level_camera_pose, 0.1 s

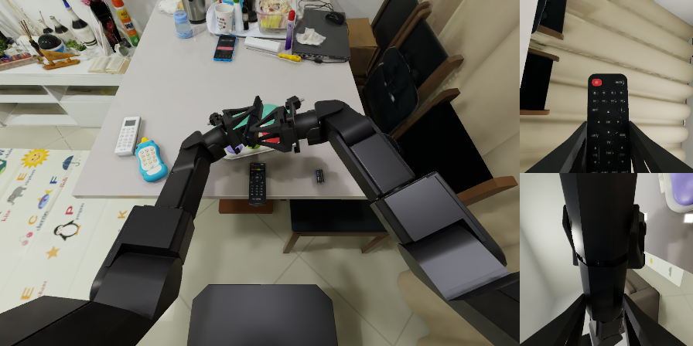R -1 417 342, -96 29 -1, 29 94 -16, 35. L -9 431 413, 84 -28 46, -39 -91 16, 39. Base. Camera 611, 1 87 50, 100 -1 0
R500604336404529499529594484035 L498608353584472546461409516039 B500500500

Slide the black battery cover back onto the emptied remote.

R499604337404529499529594484000 L498607353584473547461409516000
